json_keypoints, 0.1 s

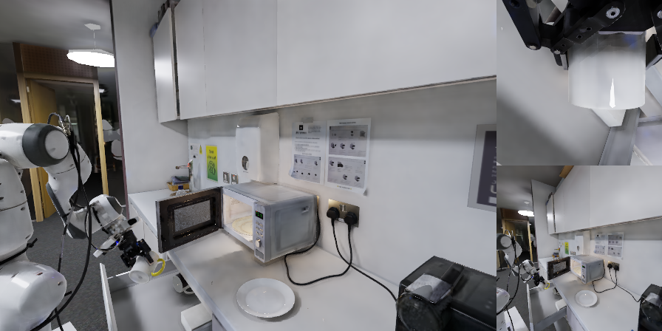R 384 140 8, 24 -57 -79, 23 -76 61, 82. Camera -57 -754 548, 77 62 -14, 63 -78 -1
{"arm": {"points": [355.9, 207.8, 102.4, 372.5, 178.5, -23.5, 396.0, 101.4, 38.8]}}

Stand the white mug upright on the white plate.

{"arm": {"points": [355.7, 176.2, 122.0, 389.8, 126.7, 13.8, 396.7, 81.2, 54.0]}}
